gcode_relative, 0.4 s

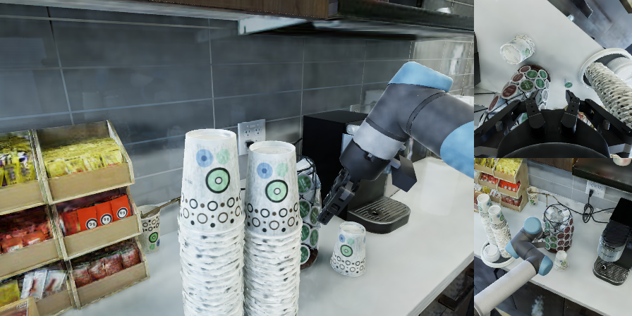R 485 82 221, 40 20 -90, -53 85 -5, 58. Camera 147 505 503, 81 -50 -31, -53 -85 -3

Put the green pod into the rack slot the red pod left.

G91 G1 X29.5 Y83.7 Z-62.2 A-0.8 B5.4 C6.2 S57.9
